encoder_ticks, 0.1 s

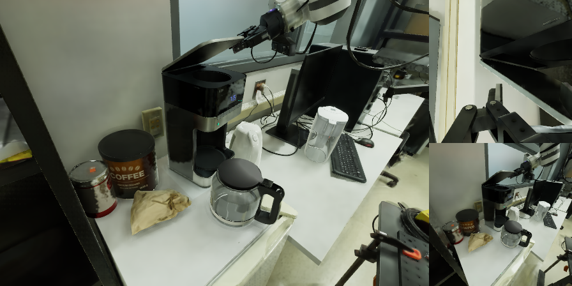R joints -8 27 -15 -81 70 116 -93, 791 -95 553, 60 62 -51, -72 69 1, 67. Camera 419 514 658, 46 -69 -55, -80 -59 7
1961,2360,1874,1128,2850,3372,989,67

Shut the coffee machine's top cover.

1982,2283,1864,984,2815,3405,938,66
